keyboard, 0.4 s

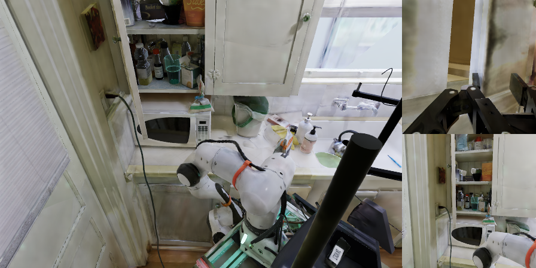R 187 1339 774, 28 73 63, 6 64 -77, 43. Camera 940, 0 62 78, 100 0 0

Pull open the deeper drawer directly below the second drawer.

> d4 f22 w18 k4 q2 l4 z19
